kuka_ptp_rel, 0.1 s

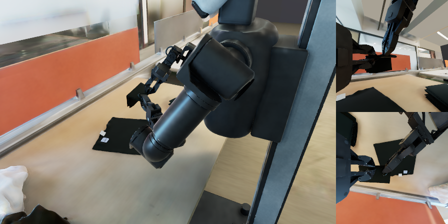R joints -14 -42 29 -134 61 36 84, 460 -192 224, 54 12 -83, 81 17 56, 10. L joints -37 16 -93 -90 -41 50 32, 472 -148 209, 81 -55 18, 17 -7 -98, 9. Camera -107 714 730, 38 -77 -51, -90 -44 0

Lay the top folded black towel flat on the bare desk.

R: GRIP(24.2)
L: PTP_REL {A1 -0.01, A2 -0.01, A3 0.00, A4 0.01, A5 0.00, A6 0.00, A7 -0.06}
L: GRIP(0.0)
